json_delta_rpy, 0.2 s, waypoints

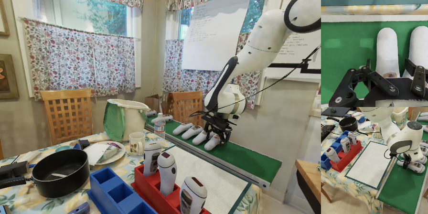R 493 -347 50, 12 -6 -99, 90 -41 13, 75. Camera 456 521 471, 39 -88 -27, -91 -41 4

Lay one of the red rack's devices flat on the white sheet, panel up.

{"arm": {"position": {"x": -8.9, "y": 8.8, "z": 44.1}, "rotation": {"roll": 0.3, "pitch": 0.7, "yaw": 0.2}}}
